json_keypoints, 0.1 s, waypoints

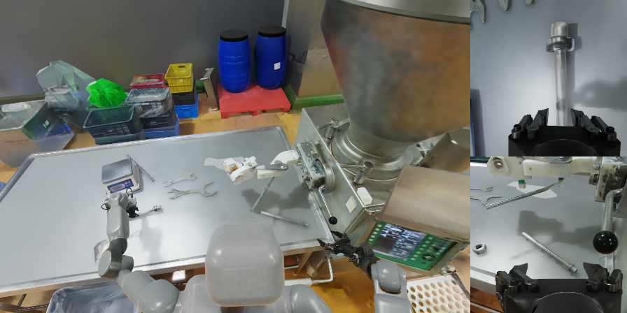R 291 -447 262, 73 32 -61, 40 -92 -1, 89. L 591 629 46, 30 3 -95, -92 -27 -30, 38. Camera -104 -27 1266, 69 0 -72, -4 -100 -3
{"right": {"points": [204.0, -486.0, 335.2, 269.5, -397.2, 263.0, 312.9, -497.6, 261.7]}, "left": {"points": [555.3, 625.2, 160.4, 565.1, 621.5, 37.5, 617.8, 637.1, 54.7]}}

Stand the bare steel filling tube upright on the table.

{"left": {"points": [562.5, 627.7, 134.6, 571.3, 623.2, 11.5, 624.3, 639.5, 28.4]}}
